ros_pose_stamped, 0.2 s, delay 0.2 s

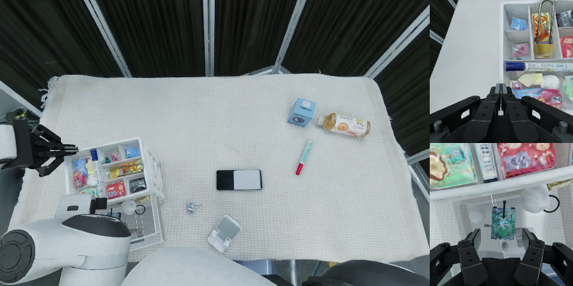R 265 246 164, 14 2 -99, 3 -100 -2, 58. L 457 335 263, 31 -43 -85, -95 -21 -24, 1. Camera 243 -39 851, 36 -1 -93, -2 -100 1
right_pose: {position: {x: 0.2652, y: 0.2462, z: 0.1642}, orientation: {x: -0.997, y: -0.015, z: -0.069, w: 0.011}}
right_gripper: {position: 0.0578}
left_pose: {position: {x: 0.4568, y: 0.3350, z: 0.2628}, orientation: {x: 0.729, y: -0.627, z: 0.267, w: 0.062}}
left_gripper: {position: 0.0014}

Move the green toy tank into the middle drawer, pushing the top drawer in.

right_pose: {position: {x: 0.2647, y: 0.2430, z: 0.1632}, orientation: {x: -0.997, y: -0.014, z: -0.071, w: 0.011}}
right_gripper: {position: 0.0577}
left_pose: {position: {x: 0.4536, y: 0.3350, z: 0.2588}, orientation: {x: 0.730, y: -0.625, z: 0.268, w: 0.067}}
left_gripper: {position: 0.0000}
